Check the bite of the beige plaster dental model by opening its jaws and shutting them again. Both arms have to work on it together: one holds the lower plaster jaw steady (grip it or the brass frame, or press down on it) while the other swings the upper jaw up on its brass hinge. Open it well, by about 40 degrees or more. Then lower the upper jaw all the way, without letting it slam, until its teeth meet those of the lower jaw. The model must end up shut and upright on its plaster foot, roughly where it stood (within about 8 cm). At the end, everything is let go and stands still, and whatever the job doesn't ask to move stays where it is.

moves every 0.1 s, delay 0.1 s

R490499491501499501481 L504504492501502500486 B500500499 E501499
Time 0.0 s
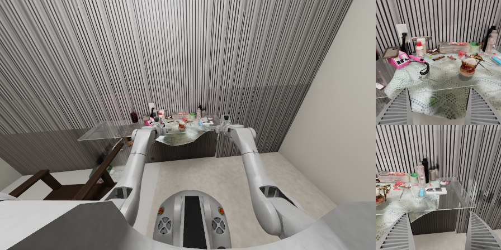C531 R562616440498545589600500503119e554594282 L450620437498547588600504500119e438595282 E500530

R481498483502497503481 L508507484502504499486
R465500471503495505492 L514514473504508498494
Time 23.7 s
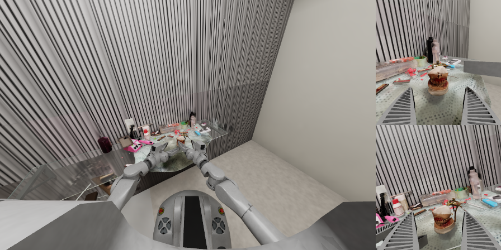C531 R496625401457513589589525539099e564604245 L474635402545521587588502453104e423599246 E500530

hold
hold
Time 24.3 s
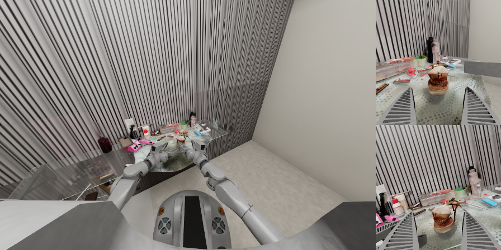C531 R496625401457513589589525539099e564604245 L474635402545521587588502453104e423599246 E500530

hold
hold
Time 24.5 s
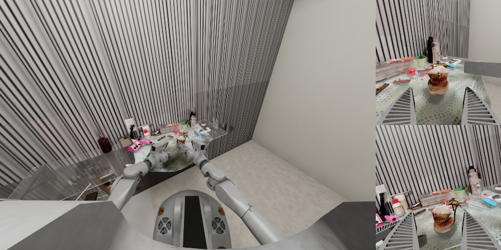C531 R496625402457513589589525539099e564604245 L474635402545521587588502453104e423599246 E500530

hold
hold
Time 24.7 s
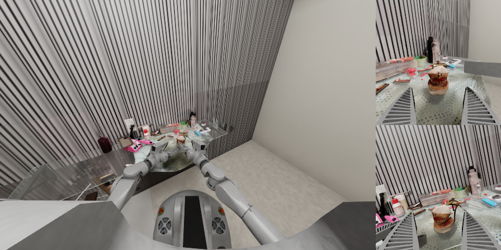C531 R496625402457513589589525539099e564604245 L474635402545521587588502453104e423599246 E500530

hold
hold
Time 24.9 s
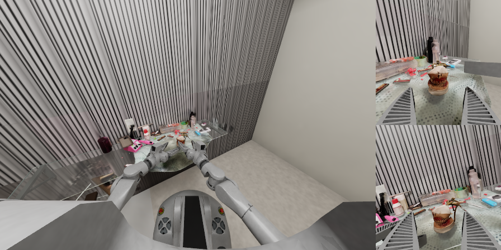C531 R496625402457513589589525539099e564604245 L474635402545521587588502453104e423599246 E500530

done
